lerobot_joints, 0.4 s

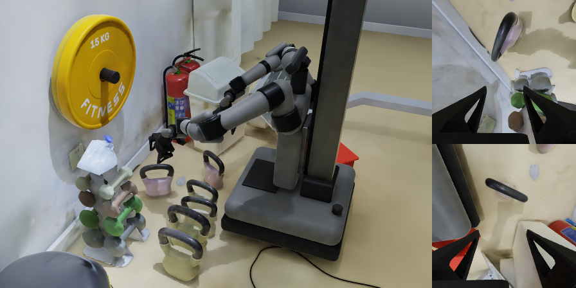R joints -54 65 -70 -134 7 64 -49, 336 -163 277, 2 6 -100, 99 -16 1, 89. L joints -67 40 -82 -93 -26 24 -46, 539 137 274, 47 5 -88, -74 56 -36, 70. Camera -276 1480 1393, 31 -77 -56, -93 -37 0
{"right_j1.pos": -54.3, "right_j2.pos": 64.9, "right_j3.pos": -69.7, "right_j4.pos": -134.5, "right_j5.pos": 7.3, "right_j6.pos": 64.1, "right_j7.pos": -49.5, "right_grip.pos": 99, "left_j1.pos": -67.4, "left_j2.pos": 39.7, "left_j3.pos": -81.7, "left_j4.pos": -93.4, "left_j5.pos": -26.4, "left_j6.pos": 23.9, "left_j7.pos": -46.3, "left_grip.pos": 78}

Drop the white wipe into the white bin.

{"right_j1.pos": -31.9, "right_j2.pos": 40.4, "right_j3.pos": -41.9, "right_j4.pos": -119.5, "right_j5.pos": 19.5, "right_j6.pos": 84.0, "right_j7.pos": -27.1, "right_grip.pos": 99, "left_j1.pos": -73.6, "left_j2.pos": 65.1, "left_j3.pos": -79.7, "left_j4.pos": -115.8, "left_j5.pos": -5.4, "left_j6.pos": 34.0, "left_j7.pos": -43.2, "left_grip.pos": 78}
